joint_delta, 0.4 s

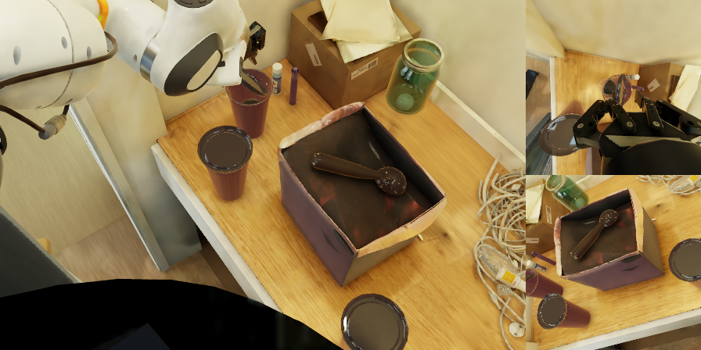R joints 21 25 17 -110 1 158 98, 567 455 215, 23 33 -91, 84 40 36, 48. Camera 428 -200 958, 13 48 -87, 96 -27 0

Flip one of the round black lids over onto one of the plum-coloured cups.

R537645469797485190545501
